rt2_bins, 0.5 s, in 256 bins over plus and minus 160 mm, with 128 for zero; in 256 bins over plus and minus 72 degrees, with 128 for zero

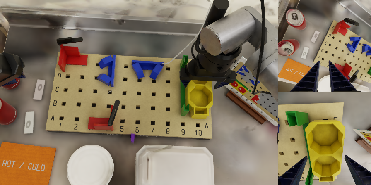R 464 -192 87, 0 0 -100, 1 -100 0, 92. L 392 305 239, 34 -7 -94, 46 -86 23, 24. Camera 149 13 857, 34 -2 -94, 5 -100 3

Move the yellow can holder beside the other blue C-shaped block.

0 128 128 115 128 128 128 26 128 128 128 128 128 128 196
